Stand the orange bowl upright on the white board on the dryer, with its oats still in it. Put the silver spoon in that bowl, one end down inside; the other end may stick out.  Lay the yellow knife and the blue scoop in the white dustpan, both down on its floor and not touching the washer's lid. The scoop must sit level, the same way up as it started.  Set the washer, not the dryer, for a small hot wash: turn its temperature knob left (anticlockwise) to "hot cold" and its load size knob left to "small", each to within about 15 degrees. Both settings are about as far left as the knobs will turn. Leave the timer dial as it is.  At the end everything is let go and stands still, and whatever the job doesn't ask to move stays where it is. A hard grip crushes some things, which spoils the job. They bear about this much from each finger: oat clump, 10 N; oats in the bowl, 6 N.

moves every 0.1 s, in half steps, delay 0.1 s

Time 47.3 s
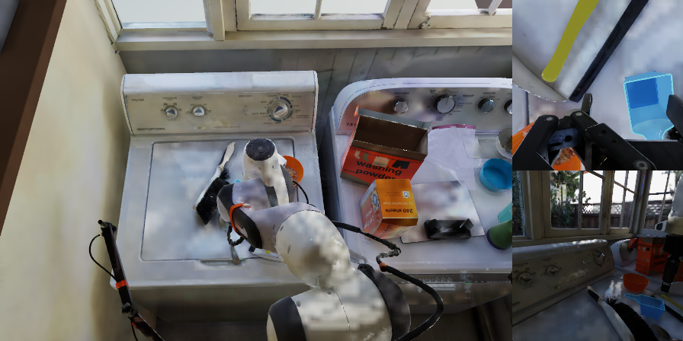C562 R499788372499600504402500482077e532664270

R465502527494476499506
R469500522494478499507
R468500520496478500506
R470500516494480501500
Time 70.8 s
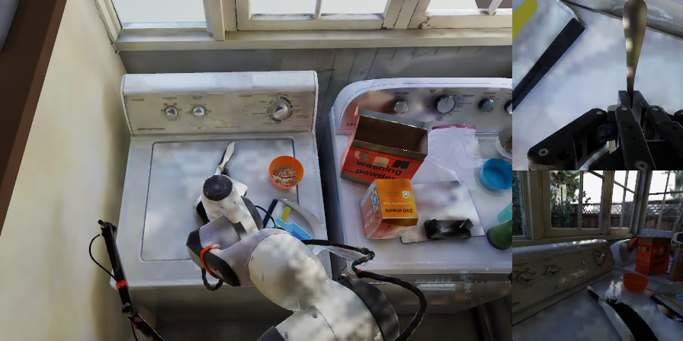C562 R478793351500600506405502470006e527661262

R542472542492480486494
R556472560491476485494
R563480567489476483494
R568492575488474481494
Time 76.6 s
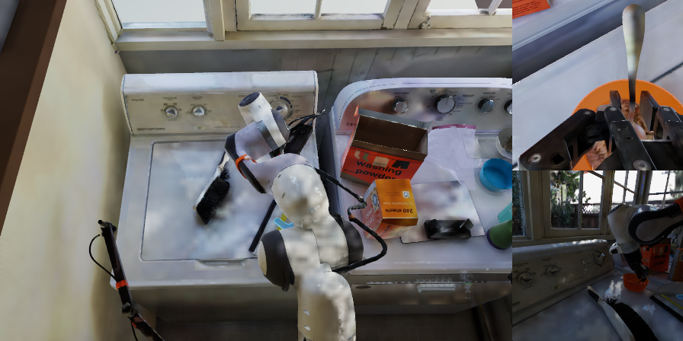C562 R534801400544586474451499413023e529703307

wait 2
R494480501
R489458505
R479440504513504506500
R470426505525508510500
R459424495537512517500
R453430482543516520500
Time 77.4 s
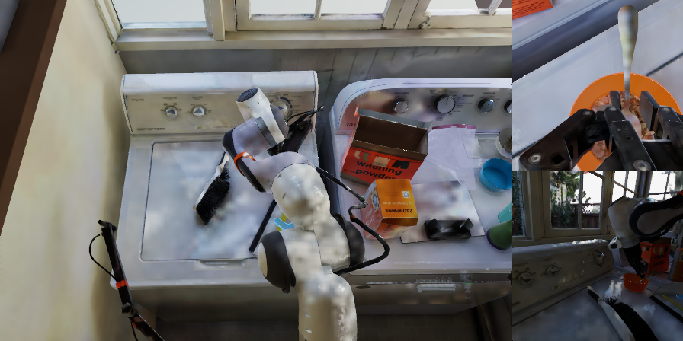C562 R528792403539590482448506415023e530695303

R451444462545518524508
R450456449544518522508
R467472450532514518506
R468482449528514515500
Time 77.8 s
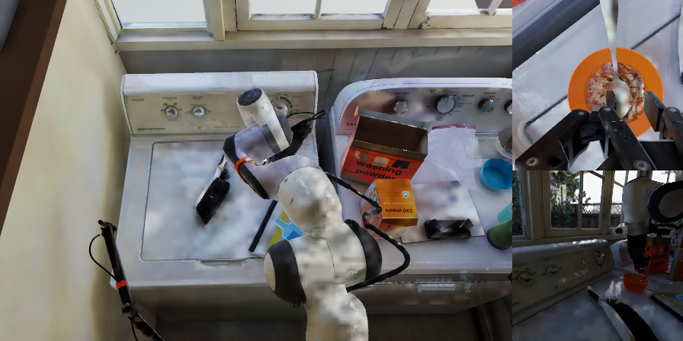C562 R521786401529596496442515420031e532683295

R471488457527514516500
R471492464527514516500
R476492468523512514500
R482496476522510512505
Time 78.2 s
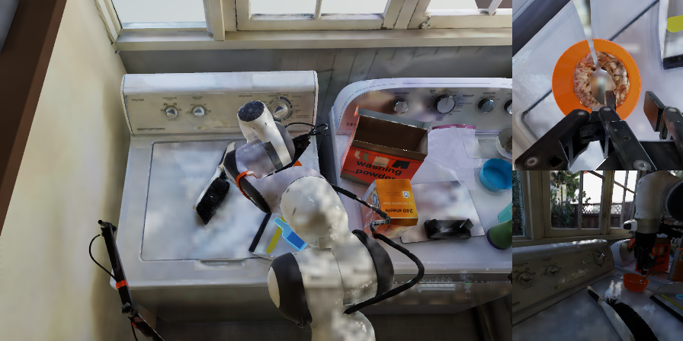C562 R517786397522597505438519424031e533676287

R489502483519510512505
R493506488519510512505
R494510490517510513500
R493510493517510513500
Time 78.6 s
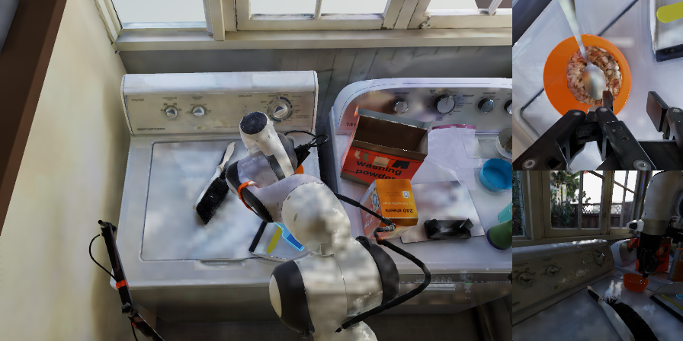C562 R515788395518598512434521428037e534673284

R494508494516508511500
R497500495512508509500
R497494495509506506500
R499488498508504505500
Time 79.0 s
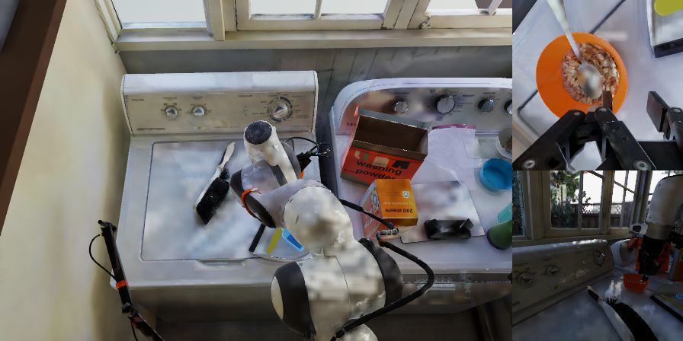C562 R514790394515598515432521430037e534672283

R499488498507504503500
R500488500507504503500
R500490500507504503500
R500490500504504502500
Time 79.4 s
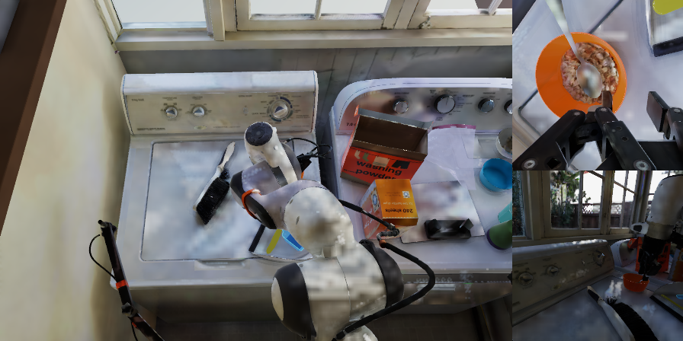C562 R514789395514598517431522431037e534671282

R501494497
R502496499
hold
hold
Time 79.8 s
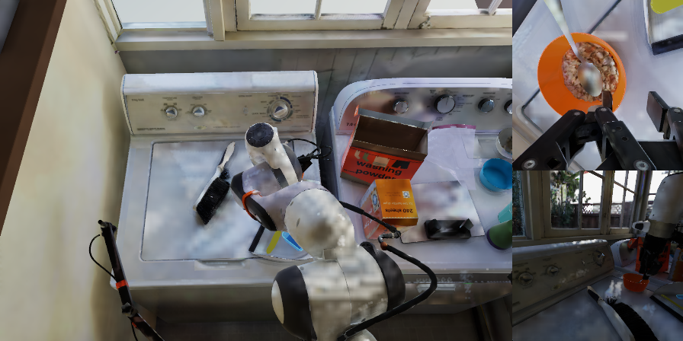C562 R514788394514597518430522432037e535671281

hold
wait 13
R500524504
R504548507
R507570512
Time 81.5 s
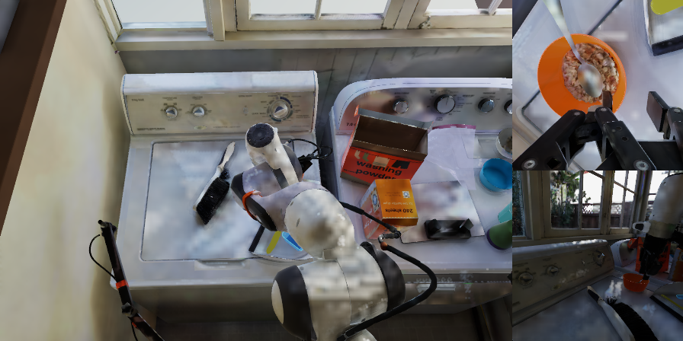C562 R514790394513598518430522432037e535672282

R512584516
R512572516
R509556515
R505528516
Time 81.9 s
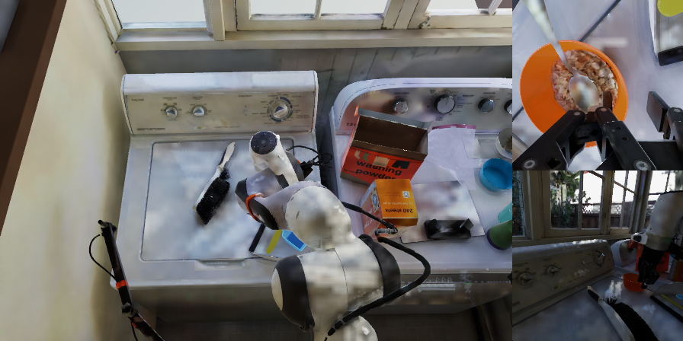C562 R516801394512598516430520431037e535675287

R502508515
R501498513
R502494511
R504496510
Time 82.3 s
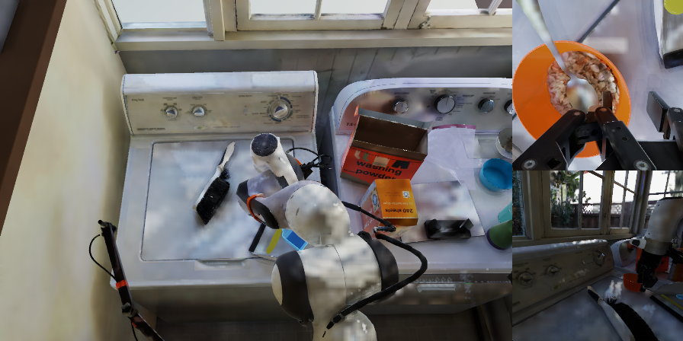C562 R516803396512598517430521431037e535677288

R504498507
R502500503502500499464
R501502502502500499464
R500502500500500500467
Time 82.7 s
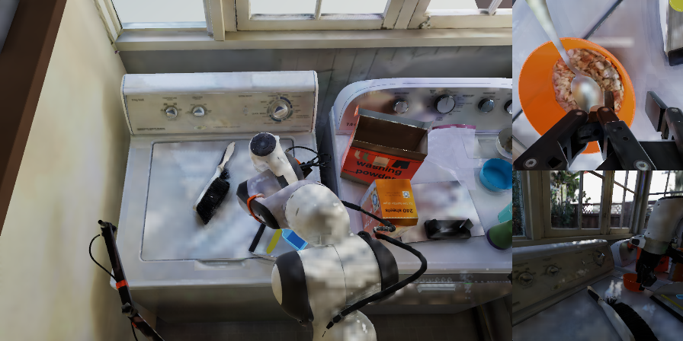C562 R516802396514597518430522432024e535677288

R500502500500500500477
R500502500500500500487
hold
hold
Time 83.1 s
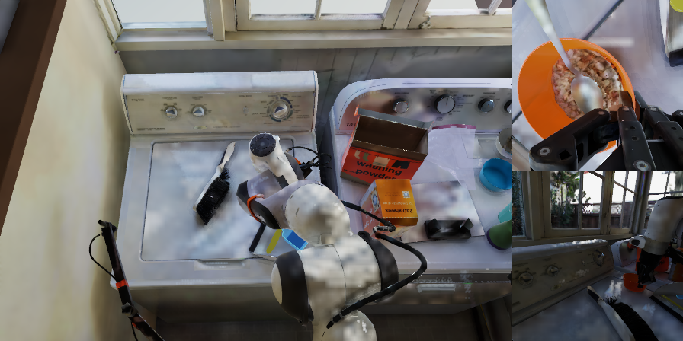C562 R516802396514597518430522432003e535676288

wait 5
R500480500
R500458500
R500430500
R500404496
R500416488
R499438479
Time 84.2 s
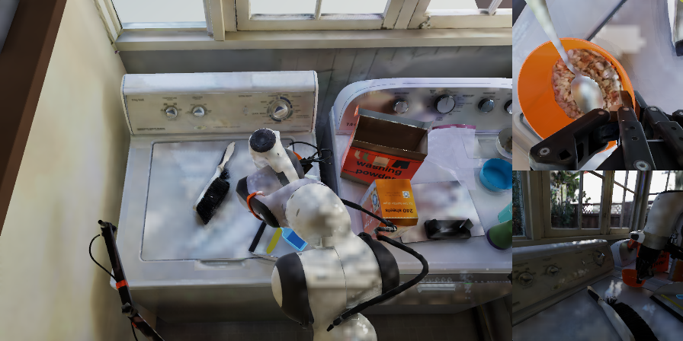C562 R516795399514597521430525433003e535675287

R500464477494496501497
R499482475494496501497
R499490475492496503497
R499490475492498503497
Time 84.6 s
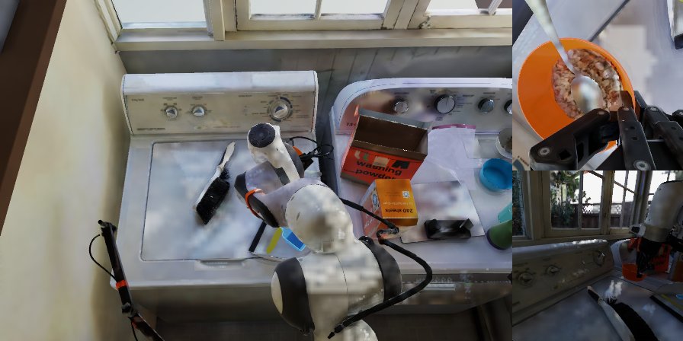C562 R516791399514597520430524433003e535673284

R501488478494498501497
R504488483
R503490489
R502494492
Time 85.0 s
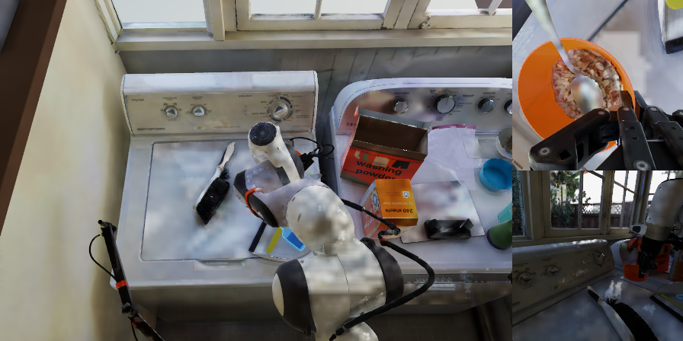C562 R516790397514597518431522432003e535672283

hold
hold
R499504503
R500504504
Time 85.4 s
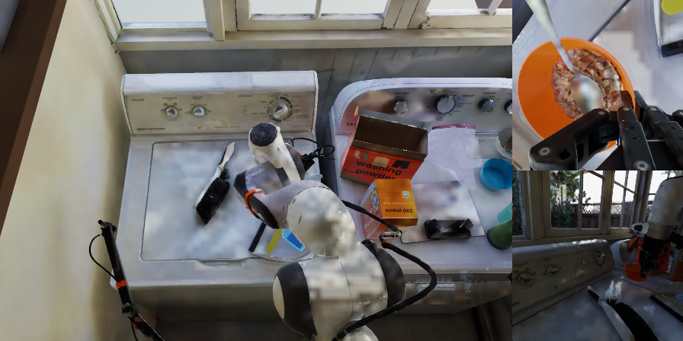C562 R516790396514597518431522431003e535672282

R499502506
R499502506
R499502506
R499502506
R499502506
R499502506
R499502506
R499502506
R499502506
R499502506
R499502506
R499484506
R499464503
R503428501
R507396493
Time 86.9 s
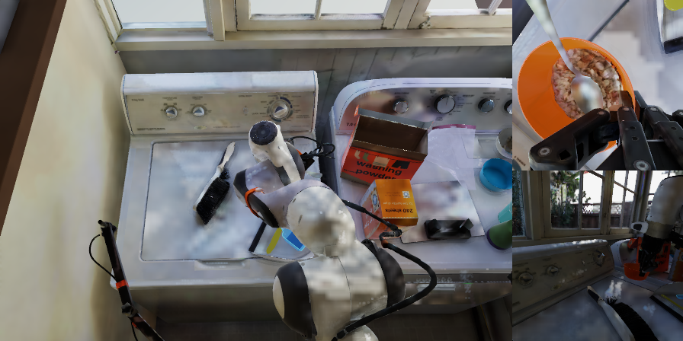C562 R516786398513597519430523432003e535671281

R519362486
R532340480
R550336474
R565340472
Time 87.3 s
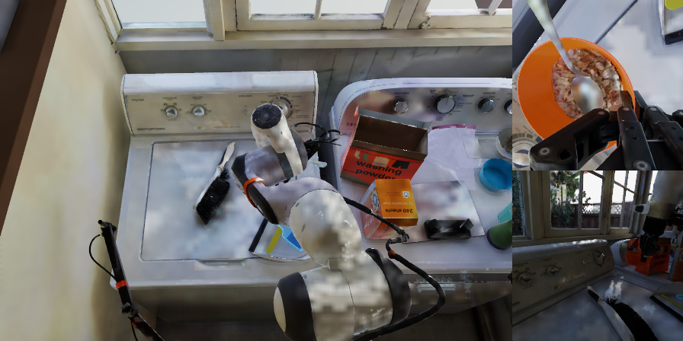C562 R519767398513597519430523433003e536667275

R583356467498498497497
R597370466
R613390465
R623404464
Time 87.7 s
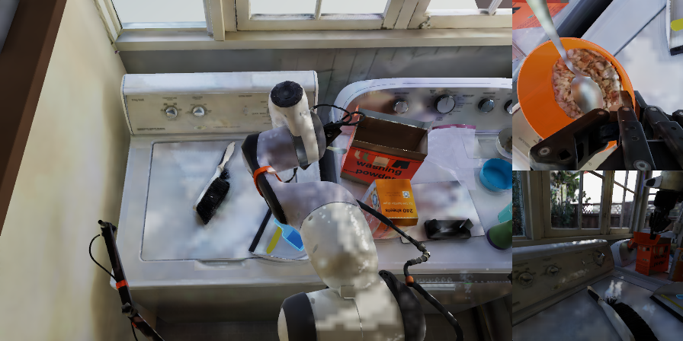C562 R535745396514597520430524433003e537662265

R620426466
R609444468
R596456469496498498497
R566472473
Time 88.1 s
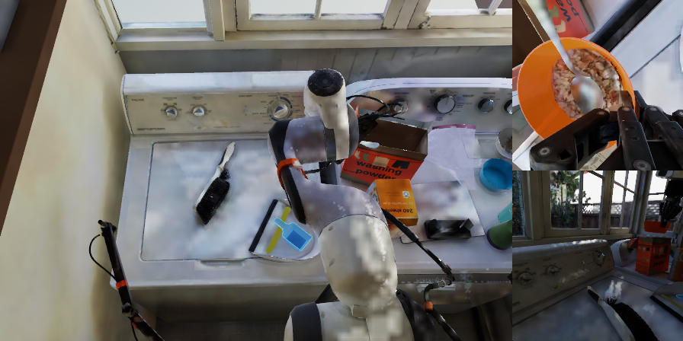C562 R550737393515597519430524433003e539660261

R565476476
R571478475
R585476473
R571478475
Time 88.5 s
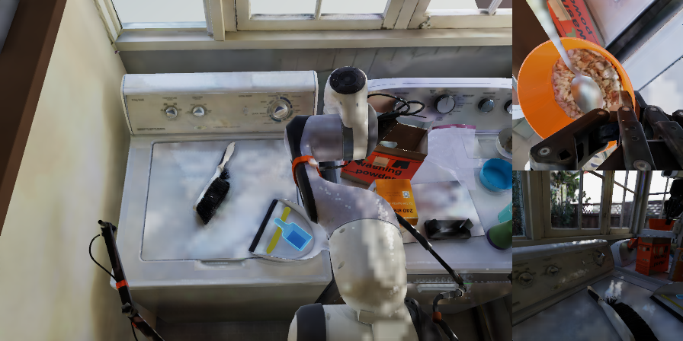C562 R561734391515597519430524432003e541660260

R576478474
R576478474
R585478473
R570480476
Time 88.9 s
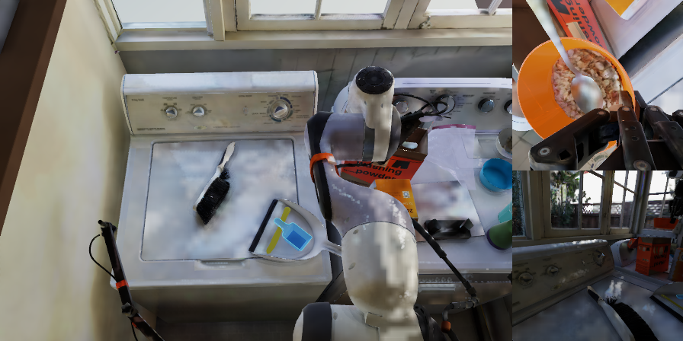C562 R573732389516597519430524432003e542660259

R571480475
R574480475
R583478474499498498497
R569482478
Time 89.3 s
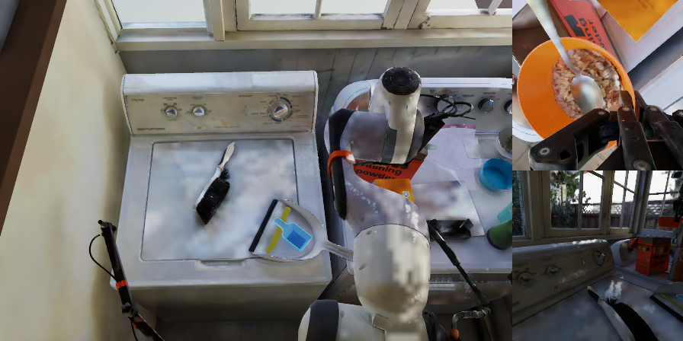C562 R585730387516597519431525432003e544660258

R572484479
R574484480
R584482481
R570486485
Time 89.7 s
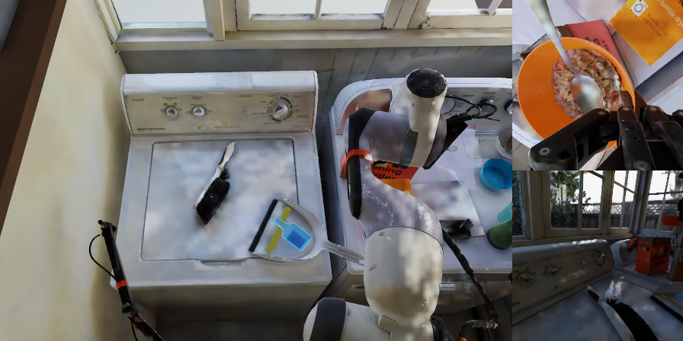C562 R596728384517597519431526432003e546660258

R574492487
R578498489
R589500487
R574500490
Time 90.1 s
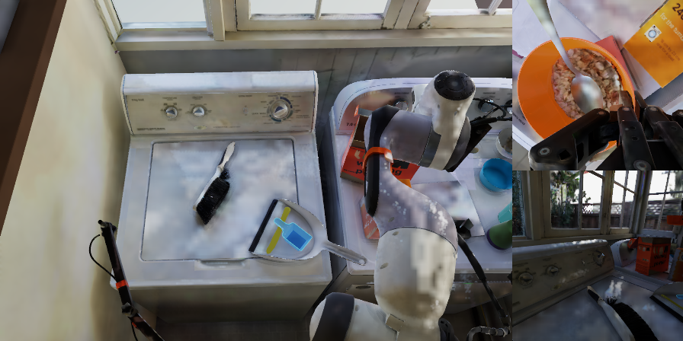C562 R609727382517597519431526433003e549661259

R575508489
R576516490
R585522489
R571520493
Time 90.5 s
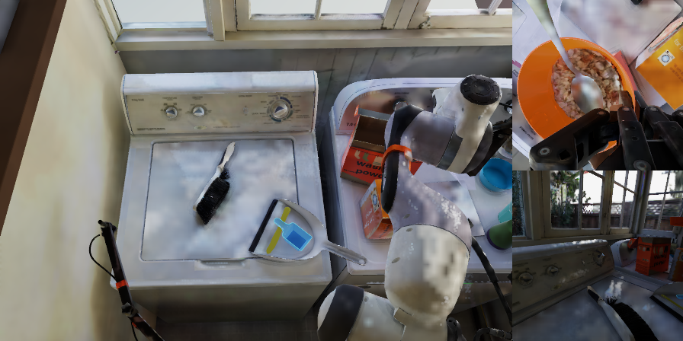C562 R620729379517597518431525432003e552662262

R571530496
R569540497501498497497
R574550499
R561542500
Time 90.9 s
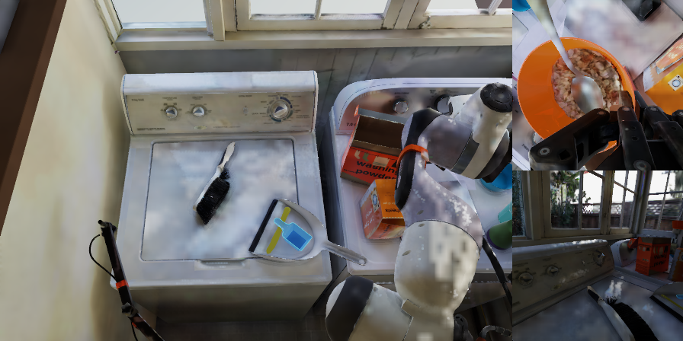C562 R630735378517597517431524432003e555664265

R557552500
R552560501
R554570500
R544560499
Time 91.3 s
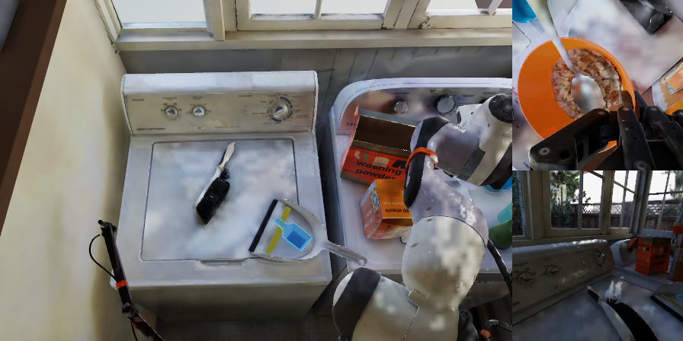C562 R637744378517597517431524432003e558666268

R540568496
R535574495
R534584493
R526570493
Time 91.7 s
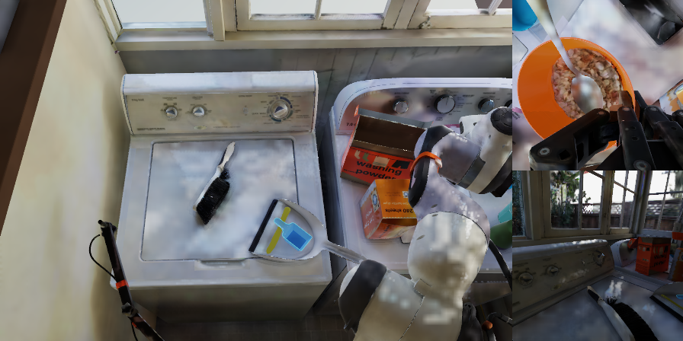C562 R642755377517597517431524432003e561669271

R524574492
R520576495
R520586495
R516570495
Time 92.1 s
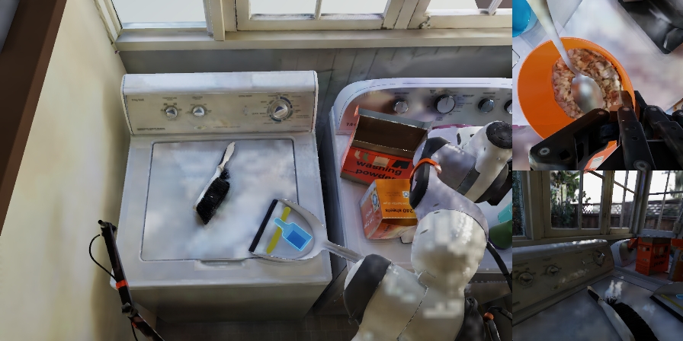C562 R645765377517597517431524432003e564671274

R513574494
R511578495
R511586495
R508572495
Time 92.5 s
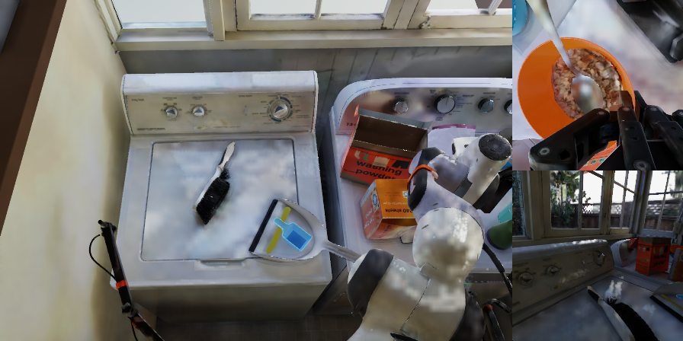C562 R646777377517597517431524432003e566675277

R507576496
R505572497
R502570496
R502560496
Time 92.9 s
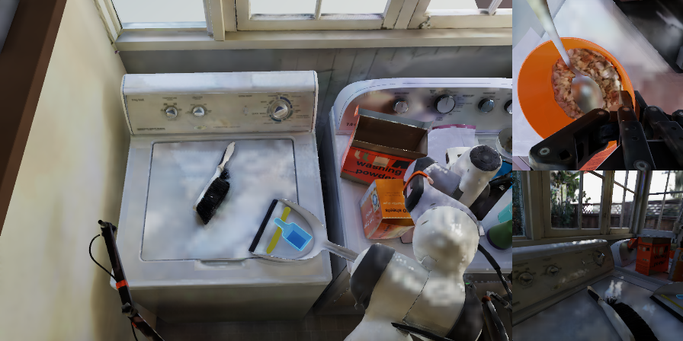C562 R647789377517597517431524432003e568678281

R501550497
R501540497
R499532498
R499528498
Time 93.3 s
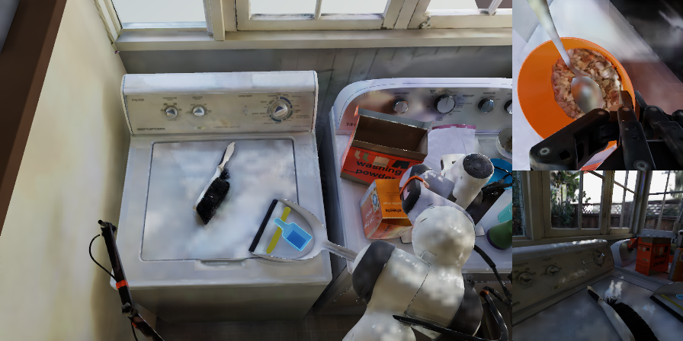C562 R647796376517597516431524432003e570681283

R499524498
R499516498
R499514498
R499514498
